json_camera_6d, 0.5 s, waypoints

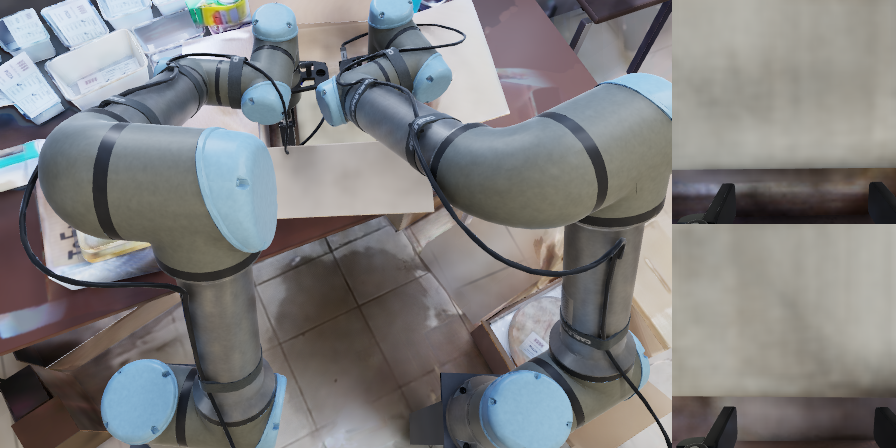R 102 -232 1138, 1 42 91, -11 -90 42, 87. L -105 -210 1126, 1 41 91, 12 90 -41, 87. Camera 1005, 0 -39 -92
{"right": {"position": [0.102, -0.232, 1.138], "rotation": [-0.994, 0.106, -0.038, -0.113, -0.902, 0.418], "gripper": 0.087}, "left": {"position": [-0.105, -0.210, 1.126], "rotation": [0.993, -0.111, 0.038, 0.117, 0.903, -0.413], "gripper": 0.087}}

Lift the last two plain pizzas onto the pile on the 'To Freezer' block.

{"right": {"position": [0.098, -0.217, 1.169], "rotation": [-0.993, 0.096, -0.061, -0.113, -0.901, 0.419], "gripper": 0.088}, "left": {"position": [-0.099, -0.196, 1.157], "rotation": [0.993, -0.121, 0.015, 0.116, 0.900, -0.420], "gripper": 0.088}}
